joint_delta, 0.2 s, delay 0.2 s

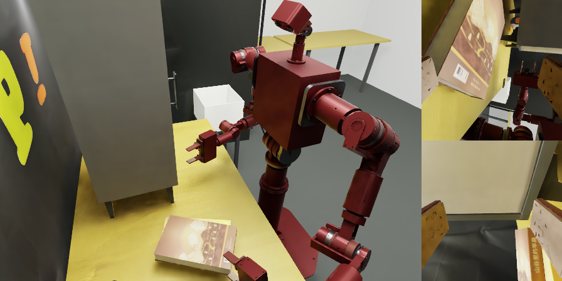R joints 85 -90 -110 -98 -8 3 95, 403 -104 187, 94 34 0, 0 -1 -100, 60. L joints 57 68 -102 -62 -84 97 -7, 428 411 138, 26 -91 -31, 8 -30 95, 74. Camera 641 813 912, -29 -77 -56, -94 35 0

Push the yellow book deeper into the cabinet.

done
